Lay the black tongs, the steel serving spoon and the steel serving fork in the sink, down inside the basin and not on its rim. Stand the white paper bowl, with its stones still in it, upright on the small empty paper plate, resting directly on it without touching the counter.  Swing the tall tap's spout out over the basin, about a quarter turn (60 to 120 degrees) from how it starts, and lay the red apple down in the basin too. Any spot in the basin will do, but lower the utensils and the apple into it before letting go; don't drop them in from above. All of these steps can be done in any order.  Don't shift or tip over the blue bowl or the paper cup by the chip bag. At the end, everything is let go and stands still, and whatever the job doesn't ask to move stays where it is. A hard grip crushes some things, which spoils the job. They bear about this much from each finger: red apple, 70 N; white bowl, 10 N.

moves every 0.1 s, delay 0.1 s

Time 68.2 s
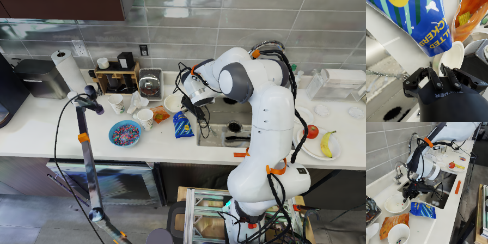C552 R502733459451582528429443542031e554598368

R498500501
hold
hold
hold
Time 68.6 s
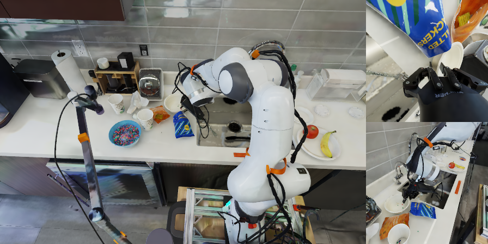C552 R501733459451582528429443540031e554599368

hold
hold
hold
hold
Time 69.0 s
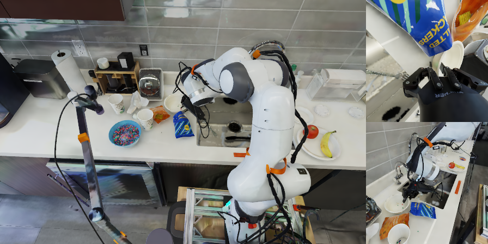C552 R502733459450582529429443540031e554599369

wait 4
R499500500500500500479
R499500500500500500479
R499500500500500500481
R499500500500500500491
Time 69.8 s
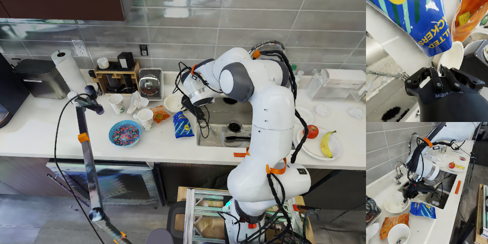C552 R502733459450582529429443540010e554599369

hold
hold
hold
hold
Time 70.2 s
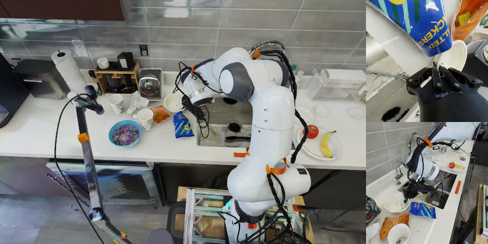C552 R502733460450582529429443540010e554598368

R505488504499501499500
R511476507498502497500
R525470508497504496500
R536467504497505496500
R542468498496505497500
R548474489495504498500
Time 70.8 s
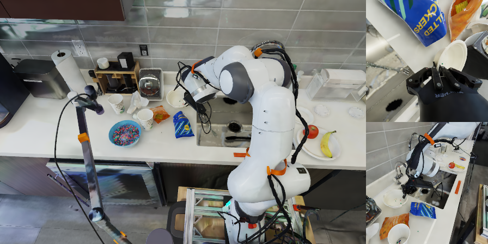C552 R509726465455583532429445544010e554596366

R551480484495503498500
R551483481495503498500
R551486479495502498500
R551487479495502499500
